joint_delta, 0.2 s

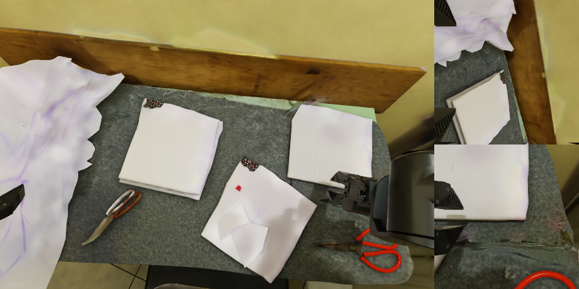R joints 39 -136 -18 -139 102 -46 16, 359 -283 61, 35 -3 -94, -93 8 -35, 24. L joints 38 26 81 -147 26 65 -74, 266 442 238, 73 -32 -60, -41 -91 0, 108. Camera 157 12 758, 38 4 -92, 11 -99 0

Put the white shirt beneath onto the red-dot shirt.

R515496498508505503504502
